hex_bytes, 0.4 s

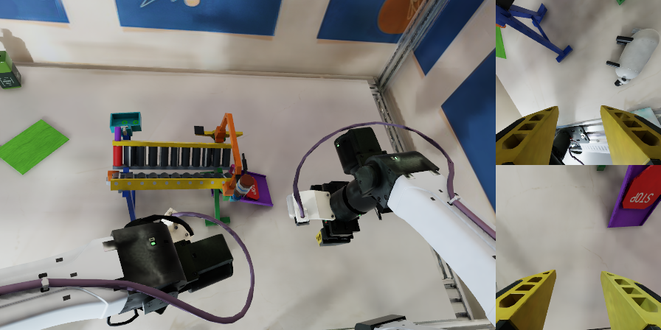R 219 606 263, -20 98 9, -12 -12 99, 60. L -113 580 141, -26 92 30, 84 37 -39, 54. Camera 699, 10 84 54, 99 -12 0

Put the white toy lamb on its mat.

7A495A83480C85EA8D5BB91AA607FD83B7CD9CD689
